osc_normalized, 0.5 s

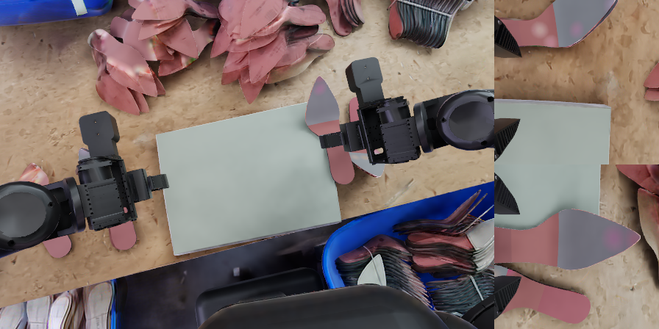R 381 -245 102, 34 2 -94, 5 -100 0, 68. L 355 199 112, 25 2 -97, 5 -100 -1, 68. Camera 165 17 760, 29 -6 -96, -21 -98 0

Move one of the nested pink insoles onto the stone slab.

[0.000, 0.000, 0.000, -0.001, -0.001, 0.004, -0.45, -0.045, 0.338, 0.030, -0.002, -0.047, 0.151, -0.45]
